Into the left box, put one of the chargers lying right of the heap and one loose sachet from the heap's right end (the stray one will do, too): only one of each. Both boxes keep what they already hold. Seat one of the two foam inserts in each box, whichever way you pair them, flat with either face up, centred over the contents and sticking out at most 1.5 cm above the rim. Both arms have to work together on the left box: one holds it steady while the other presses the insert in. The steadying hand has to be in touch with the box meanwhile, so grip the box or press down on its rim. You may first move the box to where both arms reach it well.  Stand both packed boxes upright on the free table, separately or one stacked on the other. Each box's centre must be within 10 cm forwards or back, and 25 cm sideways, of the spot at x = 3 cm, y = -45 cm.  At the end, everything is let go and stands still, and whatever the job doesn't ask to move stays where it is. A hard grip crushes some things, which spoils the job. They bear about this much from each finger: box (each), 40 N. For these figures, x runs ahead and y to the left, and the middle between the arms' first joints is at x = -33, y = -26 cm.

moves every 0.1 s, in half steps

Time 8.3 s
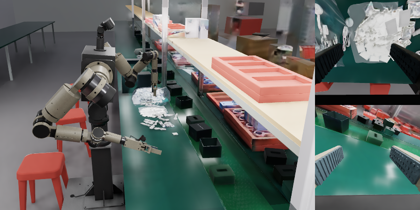C520 R505679585592536512524471407076e368642570 L492681813497600502516502401076e450644829

R504502499e502504500
R513506492502506500500e512516504
R526512486506512501500e521530509
R539518483508516501500e534546513
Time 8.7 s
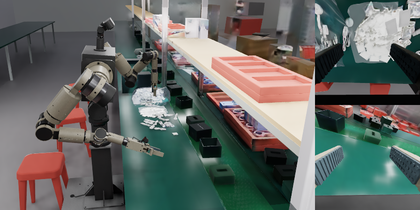C520 R509682582593537507518474405076e371646572 L492681813497600502516502401076e450644829

R549522483510518503500e546556517
R556524488514520504500e560562519
R565528495515520506500e573568523
R570528504515518508500e585566527
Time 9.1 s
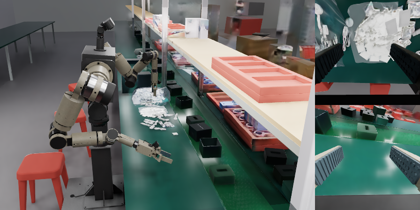C520 R522688580591542497504484401076e385660576 L492681813497600502516502401076e450644829

R574526517517516511500e597564530
R575524529518514513500e605558531
R575516541518510513500e609548532
R573508553516506512500e614538533
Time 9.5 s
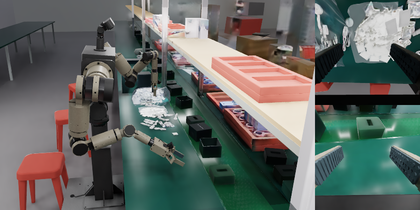C520 R537694587585552494495497400076e408671583 L492681813497600502516502401076e450644829

R570500561514502514500e614526533
R563492566514500516500e616516533
R555482567510496516500e611506532
R547474563506494513500e599498529
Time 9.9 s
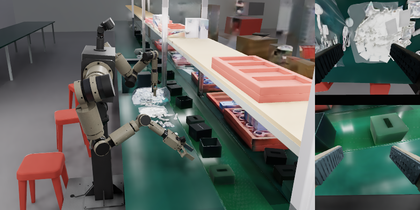C520 R549693600578563500496505400076e432674590 L492681813497600502516502401076e450644829

R538472558504494511500e589492525
R529470549503494508500e574488521
R521474539501494508500e562486517
R514480528501496506500e545488513
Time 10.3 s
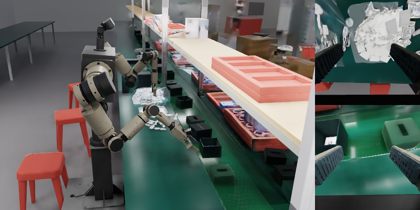C520 R555688610573568504499507400076e446672594 L492681813497600502516502401076e450644829

R508488515e525492508
R503494507e510498503
hold
hold
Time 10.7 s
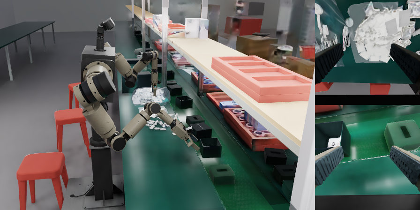C520 R556686612572569505500507400076e450671595 L492681813497600502516502401076e450644829

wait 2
R503504505500498502500e508498499
R515510520499496506500e525492506
R527514536499494510500e544484515
R535516550498494514500e560476521
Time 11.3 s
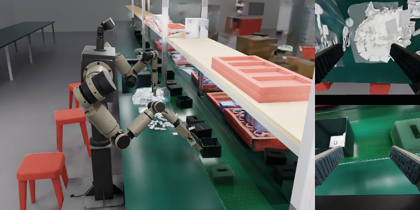C520 R560689618568573507503506400076e456668597 L492681813497600502516502401076e450644829

R542516557497494518500e571466525
R543512555495494518500e577456527
R539508550495496518500e575450527
R534502543493498519500e571446526
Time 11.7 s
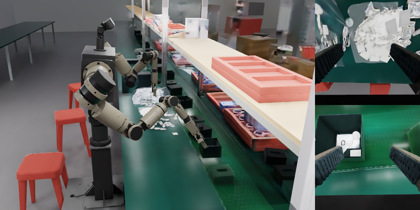C520 R568693629556583506506504400076e471659602 L492681813497600502516502401076e450644829

R530494533493498517500e565444526
R521490521496500514500e550452519
R514492514496502512500e536460515
R509492507497500506500e521476509
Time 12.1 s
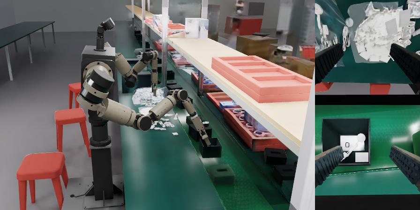C520 R572692633547588503505501400076e481650606 L492681813497600502516502401076e450644829

R504496503e506492501
hold
hold
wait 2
R505510495e499502496
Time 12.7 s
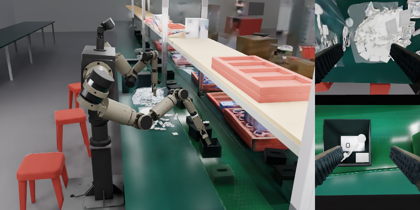C520 R572692633547588503506500400076e482649606 L492681813497600502516502401076e450644829

R512528488500498500500e499506490
R512532486500496500500e498508488
R505516493e499504494
R500504498
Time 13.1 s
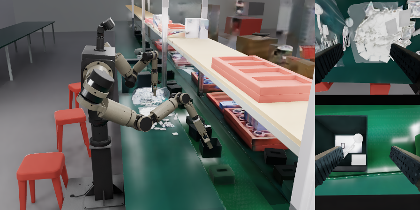C520 R574696631547588504507501400076e482650605 L492681813497600502516502401076e450644829

hold
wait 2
R502504500
R504506501
R504506501
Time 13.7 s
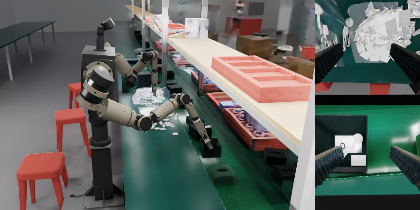C520 R574697631547588504507500400076e482650604 L492681813497600502516502401076e450644829

R502506500
R502504500e509498481
R502504500500500500460e509496479
R503504496498500500460
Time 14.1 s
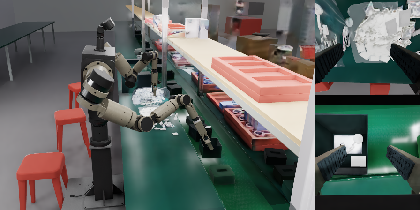C520 R575698632547588504507500400058e483650602 L492681813497600502516502401076e450644829

R502504498500500500463
R502504500500500500482
R502504500500500500495
R502504500
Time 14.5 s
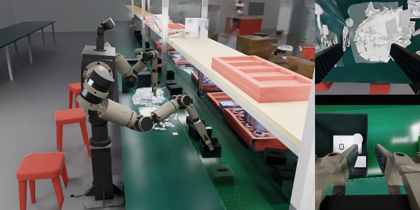C520 R575699632547588504507500400031e483650602 L492681813497600502516502401076e450644829

R502504500
R502504500e508496489
R502504500e508496487
R505502497
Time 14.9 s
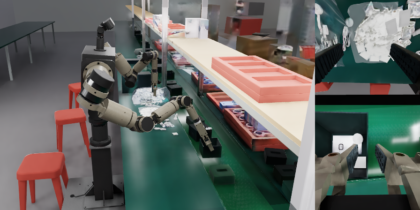C520 R576700632547588504508500400031e484649600 L492681813497600502516502401076e450644829

R502504498
R502504500
hold
hold
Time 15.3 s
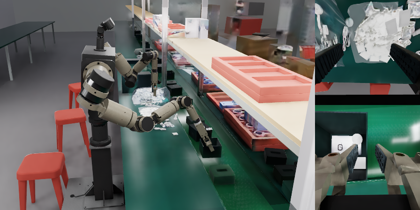C520 R576701632547588504507500400031e484649600 L492681813497600502516502401076e450644829

hold
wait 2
R500500500500500500469
R500500500500500500469
R500500500500500500481
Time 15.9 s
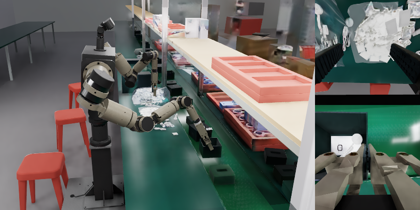C520 R576701632547588504507500400001e484649600 L492681813497600502516502401076e450644829

hold
hold
hold
R500468500
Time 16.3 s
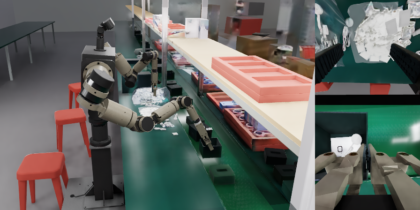C520 R576699631547588504507500400002e484649600 L492681813497600502516502401076e450644829

R500436500
R475436494500496500499
R445444486500492500499
R436450483500492498499
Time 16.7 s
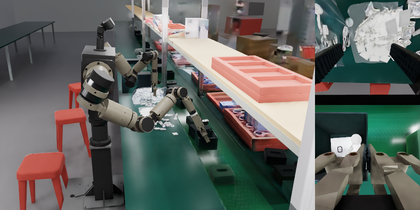C520 R568686629547588505511500401002e484650599 L492681813497600502516502401076e450644829

R436450481500494498499
R467474491
R494494499e503498490
Re505498491
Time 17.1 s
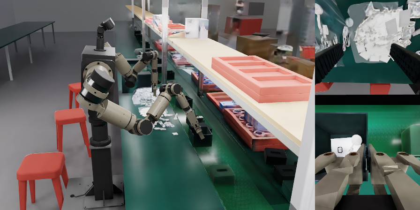C520 R562681628547588506513500401002e483652597 L492681813497600502516502401076e450644829

hold
hold
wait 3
R492506497e496504497
R473516492e481520491
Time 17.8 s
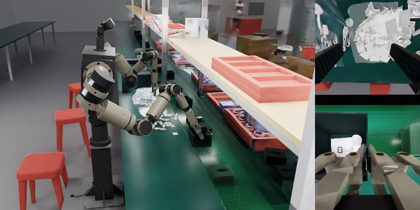C520 R560682627547588506513500401002e481654595 L492681813497600502516502401076e450644829

R449530487498498500499e462536486
R428540483e444548480
R412542483e431552476
R408538482e429546475
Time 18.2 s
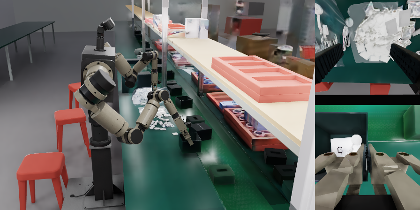C520 R544690624547588506514499401002e469663591 L492681813497600502516502401076e450644829

R412530483e433538476
R425522485502498502499e442530481
R455514491e463516489
R484506498e486506496
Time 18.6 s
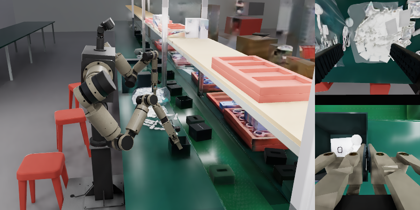C520 R531694621547588507515500401002e459668588 L492681813497600502516502401076e450644829

hold
hold
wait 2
R500508500
R500518500
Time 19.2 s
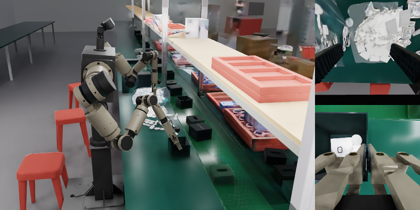C520 R531695621547588507515500401002e458669587 L492681813497600502516502401076e450644829

R498516500
R498508500
R500504500500500500523
R500502498500500500523
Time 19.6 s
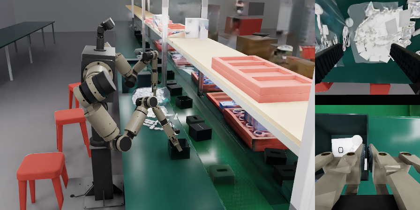C520 R531696621547588507515500401013e457669587 L492681813497600502516502401076e450644829

R500500498500500500518
hold
hold
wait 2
R500456500
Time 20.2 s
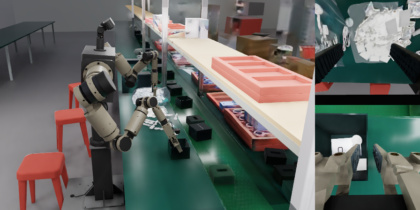C520 R531695621546588507514500401023e458669587 L492681813497600502516502401076e450644829

R500410500
R522420491500500498529
R540444477500500498529
R525474483500500500519
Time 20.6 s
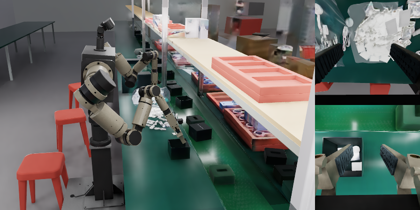C520 R535681618546588507514500401050e469663591 L492681813497600502516502401076e450644829

R507492495
hold
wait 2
R508504501500498500500e501500494
R529512498496494499500e511496479
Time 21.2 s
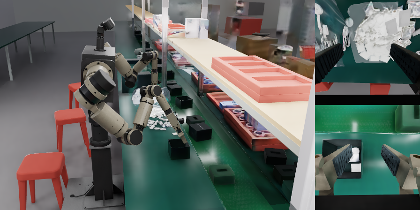C520 R537681618546588507516500401051e471662589 L492681813497600502516502401076e450644829

R552522491492490499500e522488463
R572534480490488501500e530482448
R584544466492490503500e535474438
R591550447495494503500e534468430
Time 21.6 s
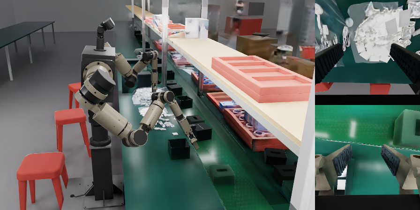C520 R554689613545589506524495403051e477657578 L492681813497600502516502401076e450644829

R590550426499500504500e531464428
R586544409502506502500e526462429
R577532402504510501500e521462436
R567522403506514501500e516464446
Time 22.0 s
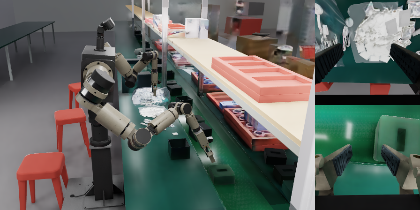C520 R572698595544590507520498402051e482650564 L492681813497600502516502401076e450644829

R550514420506514499500e510472459
R530506450504508499500e503484476
R511502479e501494492
R503500496
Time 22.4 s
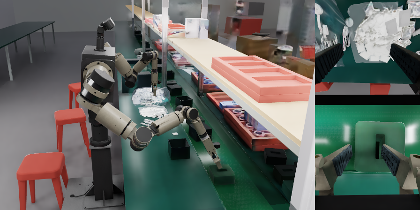C520 R577699586545589507515500401051e484646559 L492681813497600502516502401076e450644829

hold
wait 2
R502504500500502500500
R502510502
R501512504500504500500
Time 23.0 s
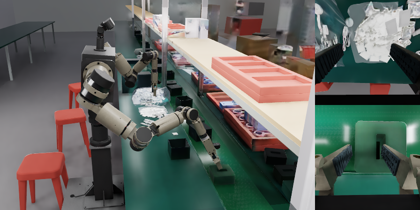C520 R578701586545589507514500401051e484647559 L492681813497600502516502401076e450644829

R502510502
R502508502e501492490
R502508500e502490488
R502508498
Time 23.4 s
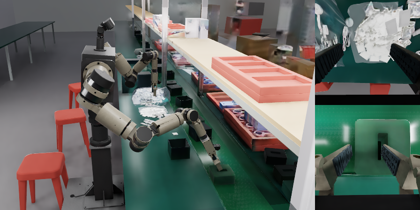C520 R578703587545589506513500401051e484646559 L492681813497600502516502401076e450644829

R504506501
R504506501
R502506500
R502504500
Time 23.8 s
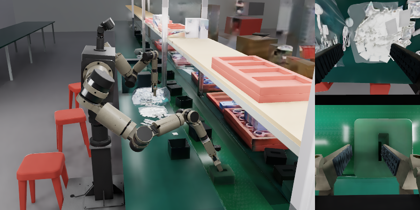C520 R579704587545589506513500401051e484646559 L492681813497600502516502401076e450644829

R502504500
R502504500e501492490
R502504500e504490488
R502504498
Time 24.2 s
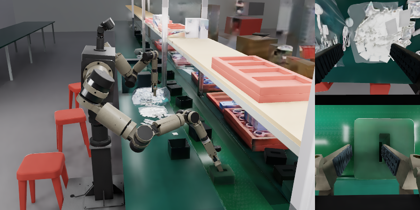C520 R579705587545589506513500401051e485645558 L492681813497600502516502401076e450644829

R502504500
R502504500
R502504500
R502504500
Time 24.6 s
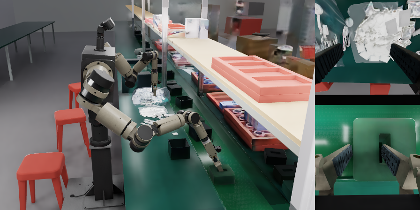C520 R580705587545589506513500401051e485645559 L492681813497600502516502401076e450644829

R502504500
hold
hold
hold
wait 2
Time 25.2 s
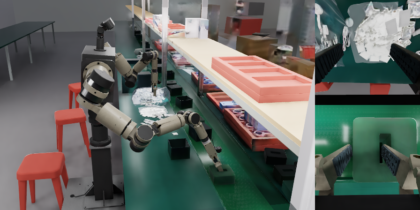C520 R580706587545589506513500401051e485645559 L492681813497600502516502401076e450644829

R500500500500500500460
R500500500500500500460
R500500500500500500460
R500500500500500500466
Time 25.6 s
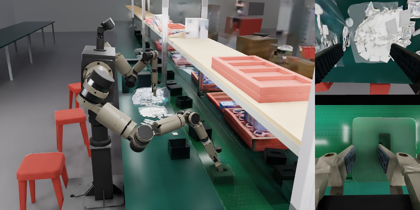C520 R580706587545589506513500401035e485644559 L492681813497600502516502401076e450644829

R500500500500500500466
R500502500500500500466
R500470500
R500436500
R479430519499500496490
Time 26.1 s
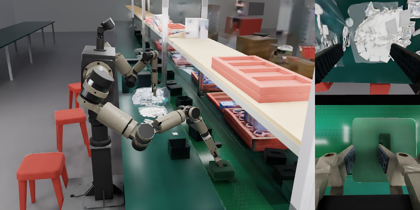C520 R579697588545589506513500401035e486643558 L492681813497600502516502401076e450644829

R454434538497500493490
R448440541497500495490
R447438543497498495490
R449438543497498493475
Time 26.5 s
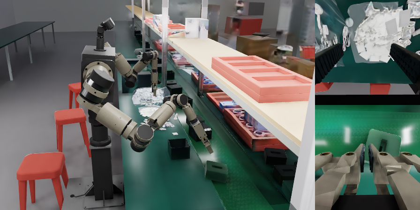C520 R567683596548587503513496401003e485644557 L492681813497600502516502401076e450644829

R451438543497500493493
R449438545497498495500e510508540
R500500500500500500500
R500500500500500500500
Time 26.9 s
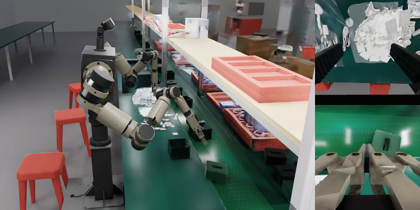C520 R561676601550586502514494401000e486645561 L492681813497600502516502401076e450644829

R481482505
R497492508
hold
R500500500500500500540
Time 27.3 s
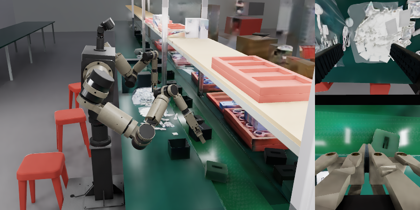C520 R560675602550586501514493401004e487644562 L492681813497600502516502401076e450644829

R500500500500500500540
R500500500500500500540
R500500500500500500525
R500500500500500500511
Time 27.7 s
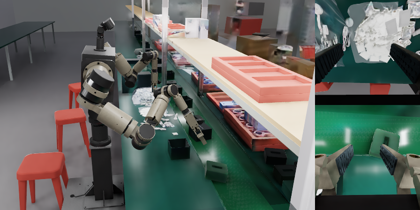C520 R560675602550586501514493401049e487644562 L492681813497600502516502401076e450644829

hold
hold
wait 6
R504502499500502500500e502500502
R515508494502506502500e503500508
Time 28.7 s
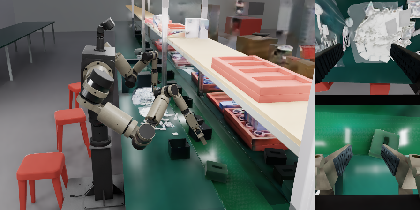C520 R561675602550587501512494401051e487644563 L492681813497600502516502401076e450644829

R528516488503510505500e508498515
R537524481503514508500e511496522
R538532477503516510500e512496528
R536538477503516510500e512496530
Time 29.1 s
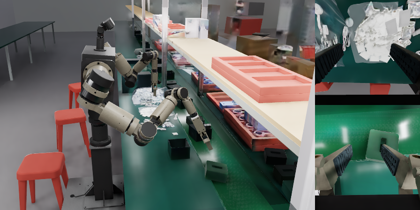C520 R568681597544590497502496400051e489644568 L492681813497600502516502401076e450644829

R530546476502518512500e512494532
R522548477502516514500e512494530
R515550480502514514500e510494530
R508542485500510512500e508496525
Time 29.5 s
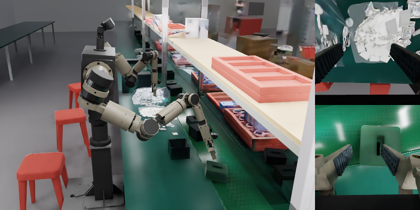C520 R573692592534594494490497401051e491643574 L492681813497600502516502401076e450644829

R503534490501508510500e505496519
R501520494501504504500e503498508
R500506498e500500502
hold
